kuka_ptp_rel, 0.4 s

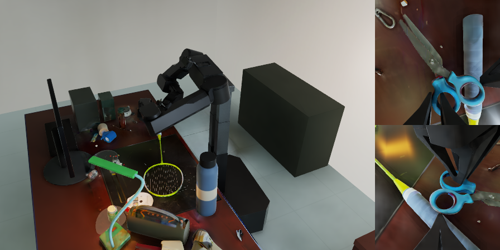R joints -22 43 89 -138 -15 -59 45, 368 -87 58, 68 42 -60, 53 -85 0, 0. L joints 77 -12 -101 98 71 -16 -62, 438 -78 69, -7 -27 -96, -97 26 -1, 11. Torso joints 100. Base. Camera 747 1666 1252, -25 -79 -56, -95 31 0

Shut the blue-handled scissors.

R: PTP_REL {A1 1.14, A2 0.16, A3 -0.74, A4 -0.25, A5 0.36, A6 0.43, A7 -0.04}
L: PTP_REL {A1 0.03, A2 0.56, A3 0.33, A4 0.38, A5 -0.03, A6 -0.10, A7 0.12}
L: GRIP(0.0)
